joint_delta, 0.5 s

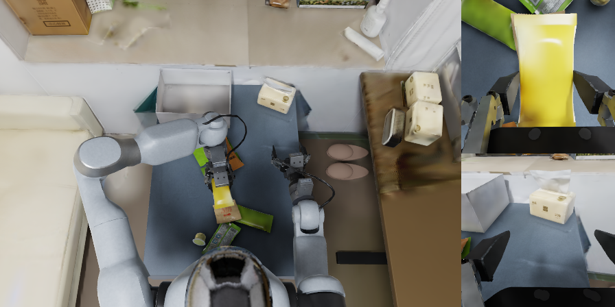R joints -76 81 33 116 7 -25 -9, 538 -218 130, 95 14 -27, 14 -99 0, 98. L joints -35 -70 86 -84 -27 -26 74, 374 22 89, -41 -9 -91, -21 98 0, 64. Camera 38 8 1307, 36 -2 -93, 1 -100 2

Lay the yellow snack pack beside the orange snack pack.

L548491502747428451542459
